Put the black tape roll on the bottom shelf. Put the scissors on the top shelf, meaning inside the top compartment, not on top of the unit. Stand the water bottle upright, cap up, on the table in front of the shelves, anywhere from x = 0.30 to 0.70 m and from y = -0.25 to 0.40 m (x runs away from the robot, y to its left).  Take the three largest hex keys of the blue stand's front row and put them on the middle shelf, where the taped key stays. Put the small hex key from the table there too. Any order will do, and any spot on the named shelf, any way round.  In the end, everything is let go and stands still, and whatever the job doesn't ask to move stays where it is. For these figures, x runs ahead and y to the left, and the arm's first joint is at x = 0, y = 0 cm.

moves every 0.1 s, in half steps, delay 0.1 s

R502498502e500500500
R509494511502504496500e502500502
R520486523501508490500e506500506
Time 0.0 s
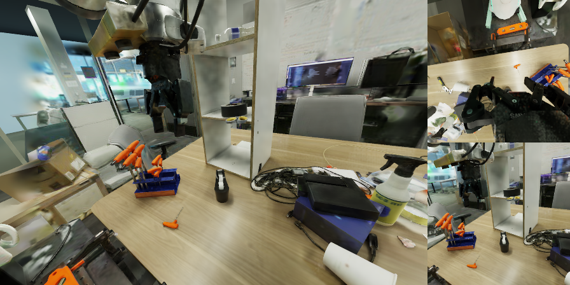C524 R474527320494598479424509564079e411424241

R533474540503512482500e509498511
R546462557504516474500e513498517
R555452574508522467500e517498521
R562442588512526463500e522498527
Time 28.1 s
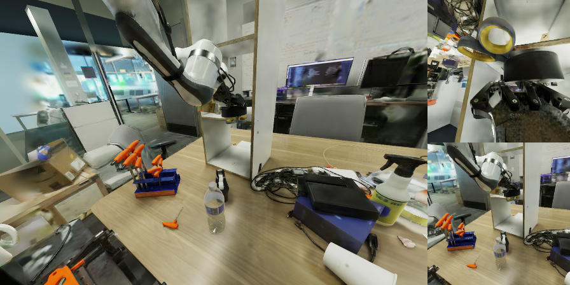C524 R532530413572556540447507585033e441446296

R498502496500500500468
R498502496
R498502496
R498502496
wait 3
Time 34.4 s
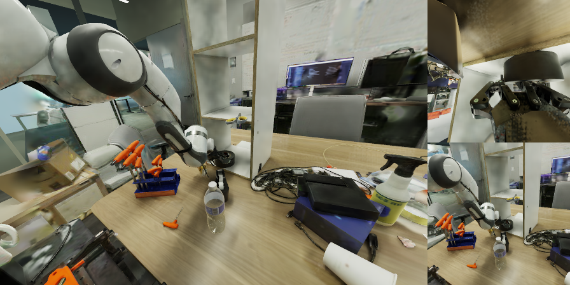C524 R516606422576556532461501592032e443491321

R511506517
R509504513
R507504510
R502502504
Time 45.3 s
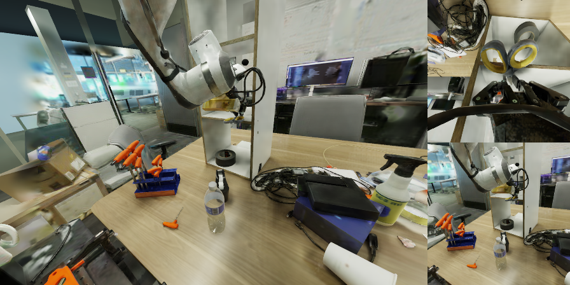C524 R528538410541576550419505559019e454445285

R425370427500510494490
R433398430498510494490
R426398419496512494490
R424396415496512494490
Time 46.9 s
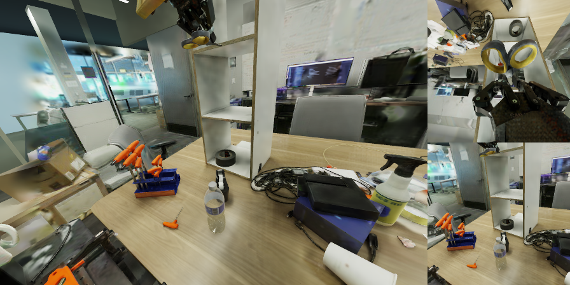C524 R501468383551571549427505568019e412423249

R528432562494492506490
R540456582494492506490
R547478595494492506490
R551488601496492504490
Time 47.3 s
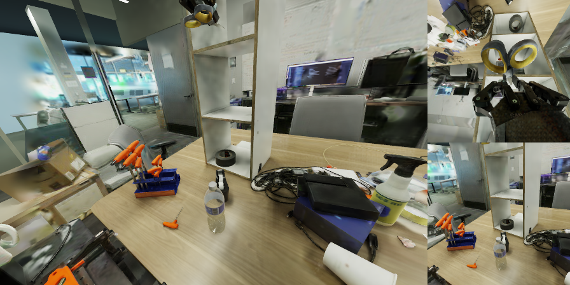C524 R506457388550572549427505568019e416424253

R553494601496492504490
R553494599496494502490
R555494595494494500490
R555492595496494500490
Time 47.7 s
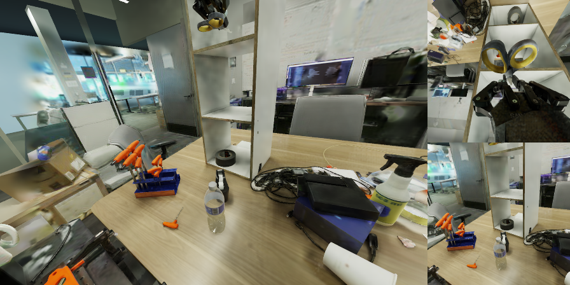C524 R514457401548572549426503567019e426426265

R555492595496494500490
R555492595496494500490
R556492592496494500490
R554492591496494500490
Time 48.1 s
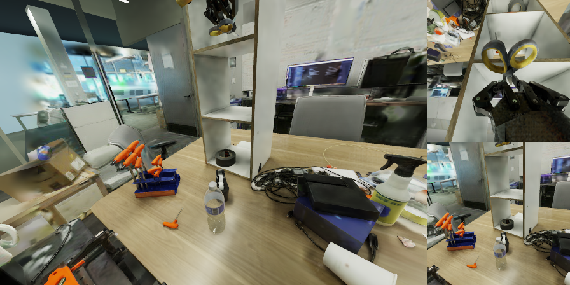C524 R522458412548573549426503567019e435432276

R541490571
R536496564
R532498556
R529500548
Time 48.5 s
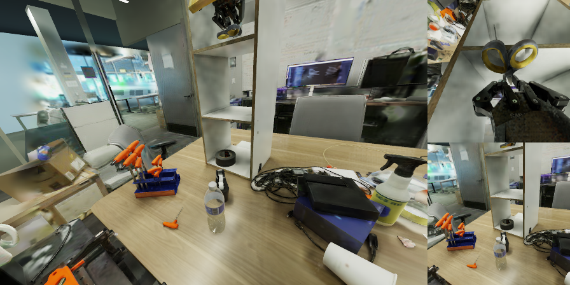C524 R529459422548573549426503567019e443440287

R523500541
R518502533
R514504527
R511504521
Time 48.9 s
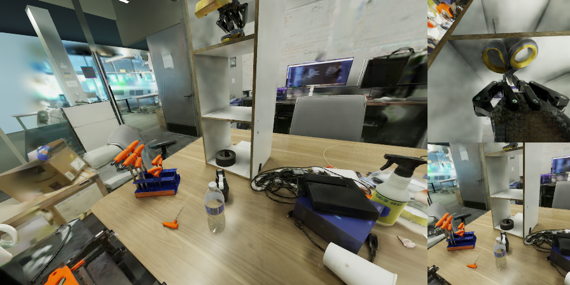C524 R532461427548573549426503567019e447446293

R509504517
R509504515
R507504514
R505502512
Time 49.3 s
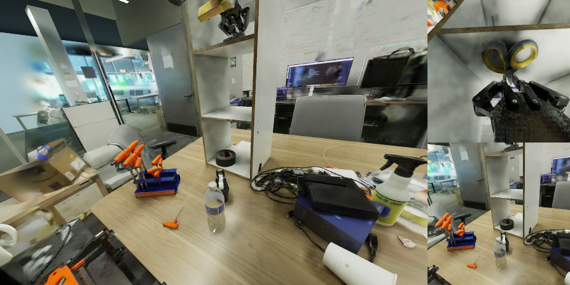C524 R534462430548573549426503567019e448450296

R503502508
hold
hold
hold
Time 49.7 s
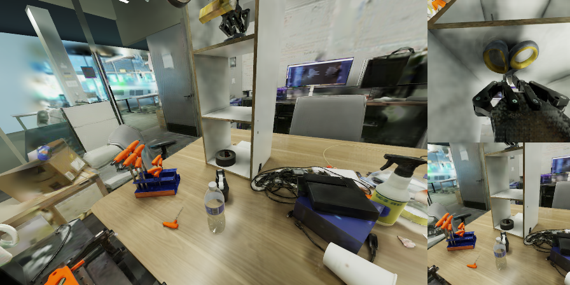C524 R535463431548572550426503567019e449452298

hold
hold
hold
hold
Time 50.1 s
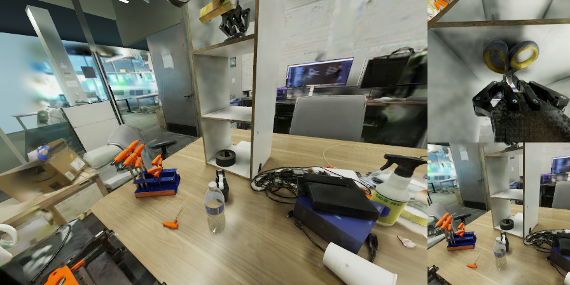C524 R535463431547573549425505566019e449453298

hold
hold
hold
hold
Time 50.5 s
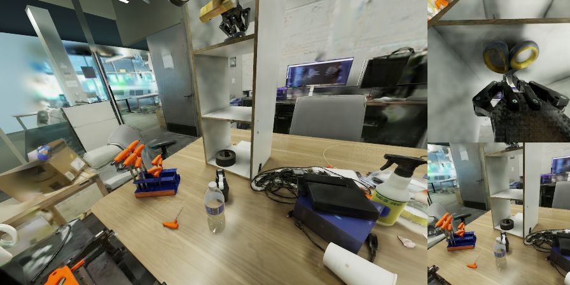C524 R535463431547573549425505565019e449453299

R496500500502500502518
R496500500502500502518
R498498498502500502518
R498498498500500502511
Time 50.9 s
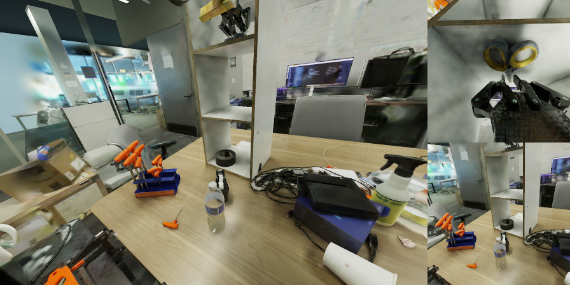C524 R535463431547573549424505565031e449453299

R496478494
R491458489
R476444476504500496500
R462438467507500489500
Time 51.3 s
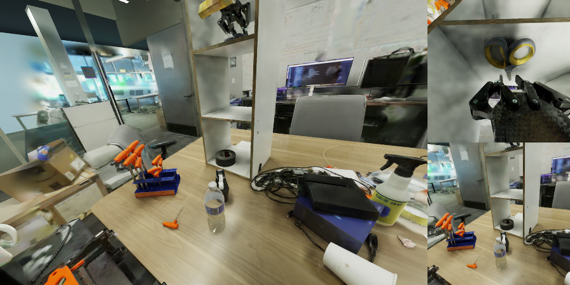C524 R534459430547573549425504565037e449452298

R444452450509500483500
R431468431511502479500
R424486409510504475500
R421506393508506475500
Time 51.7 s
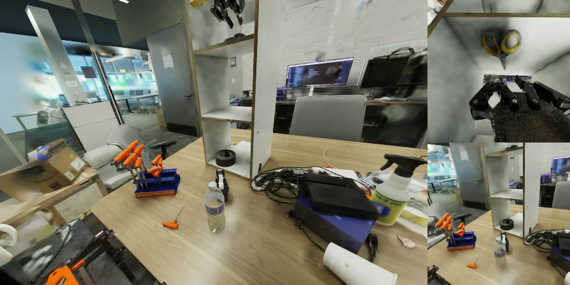C524 R528446430552564557423505564037e444444291

R418554381499502480500
R437590400491500491500
R437608404491496491500
R440594408493492488500
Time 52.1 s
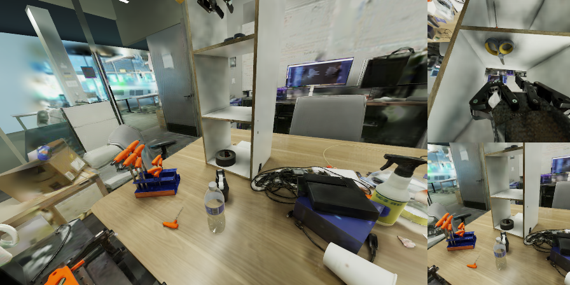C524 R518444421558556559424511563037e434432277

R435580406493488486500
R433576404491484489500
R434576406489482489500
R438580410485478489500
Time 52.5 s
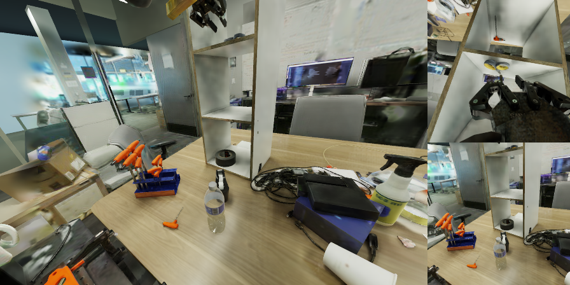C524 R510455413556556561420517558037e428427268

R442584414483476491500
R442588420483476493500
R443588424484474495500
R443588428484474495500
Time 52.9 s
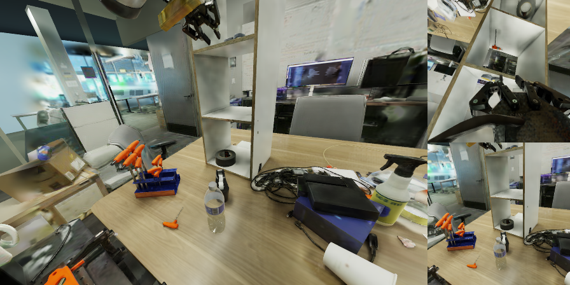C524 R504466405551559562415525546037e423425261

R443586430484474495500
R445584432484474495500
R447584433484474497500
R448584435484474497500
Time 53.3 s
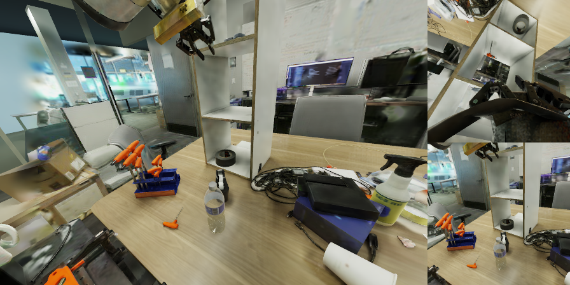C524 R497479399544565562410531532037e420424256

R450584437484472497500
R450584439484472497500
R452584441484472497500
R452584443484474497500
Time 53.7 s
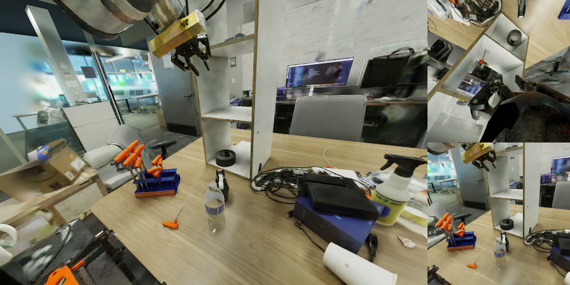C524 R491492393536571560407534516037e420424253

R454582443484474497500
R454582443484474497500
R454582443482474497500
R454584445482472497500
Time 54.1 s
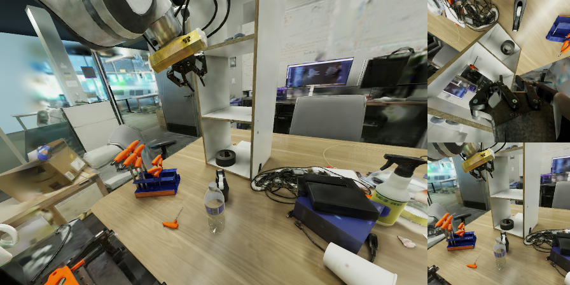C524 R486505387530577557407536500037e420424252

R454584445482472499500
R456584445480472499500
R456584445480474499500
R458584447480474499500
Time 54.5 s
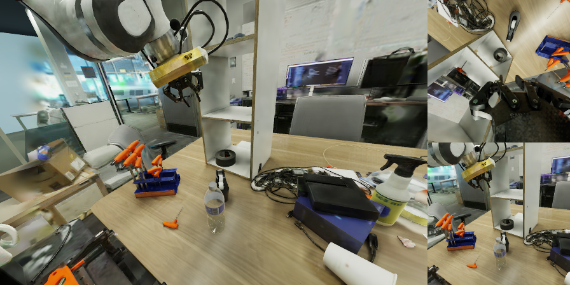C524 R480518382523582552408536483037e421424251

R458586449480474501500
R461588451480474501500
R463590452480474499500
R463590454480474499500
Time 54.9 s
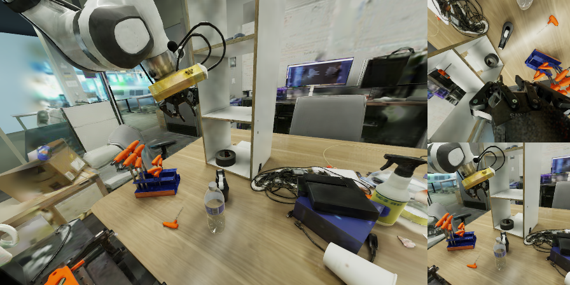C524 R475530376517588545412534467037e422424253

R463590454478474499500
R463590454478474497500
R463588454480474497500
R465590454480474497500
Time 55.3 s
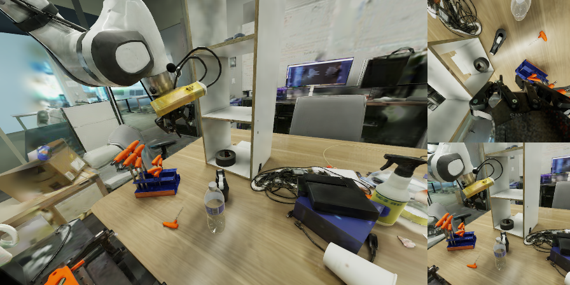C524 R469544370512592536418530451037e423424257

R465590452480474497500
R467588452480474497500
R467588452480474497500
R467586452480474497500
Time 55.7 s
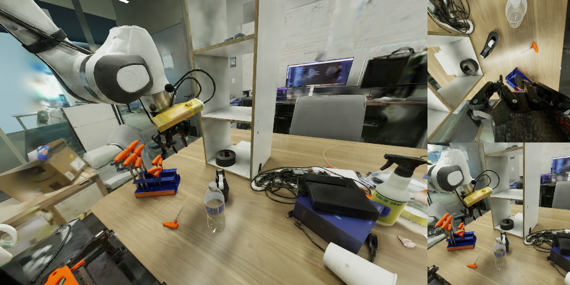C524 R464557365509596527426525437037e423426263

R467586452480476497500
R465586452480476497500
R465586452480474495500
R465584452481472493500
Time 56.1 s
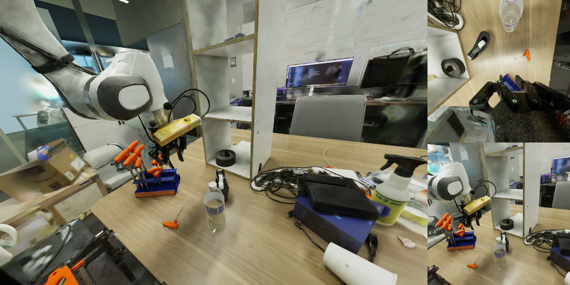C524 R459569359507598517435517426037e423427271

R465584452481472493500
R467582450483472491500
R469582450483472489500
R468580448485470487500
